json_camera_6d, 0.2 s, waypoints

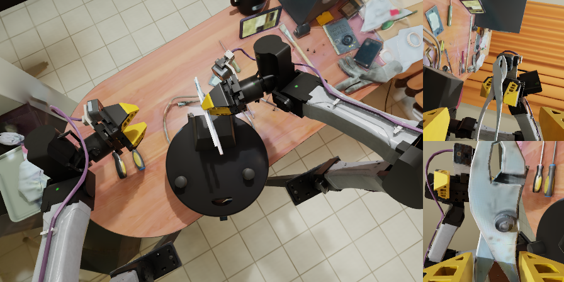R -8 -82 554, -92 37 14, 20 12 97, 33. L -176 -54 539, 74 -61 29, 3 -40 -91, 71. Camera 775, 0 -18 -98
{"right": {"position": [-0.008, -0.082, 0.554], "rotation": [-0.339, -0.922, 0.189, 0.203, 0.124, 0.971], "gripper": 0.033}, "left": {"position": [-0.176, -0.054, 0.539], "rotation": [-0.675, -0.683, 0.280, 0.031, -0.405, -0.914], "gripper": 0.071}}

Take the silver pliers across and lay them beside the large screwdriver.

{"right": {"position": [-0.030, -0.072, 0.519], "rotation": [-0.409, -0.904, 0.126, 0.043, 0.119, 0.992], "gripper": 0.000}, "left": {"position": [-0.151, -0.067, 0.523], "rotation": [-0.559, -0.783, 0.274, -0.022, -0.316, -0.949], "gripper": 0.073}}
